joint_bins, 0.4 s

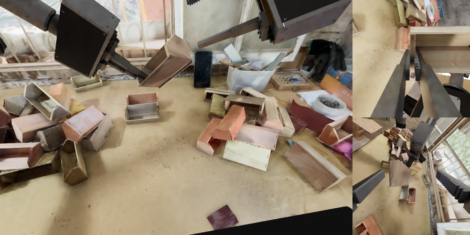R joints 18 49 29 -91 125 65 -53, 459 -95 373, 22 89 -41, 81 6 58, 82. L joints -27 75 -10 -69 -137 71 -34, 502 17 248, -5 -77 -63, -43 -55 71, 6. Torso joints 648. Base. Head -9 43. Camera 143 -7 446, 73 -10 -68, -15 -99 -1

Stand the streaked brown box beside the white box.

128 128 128 128 128 128 128 227 128 129 129 128 130 128 136 0 128 128 128 128 128 128
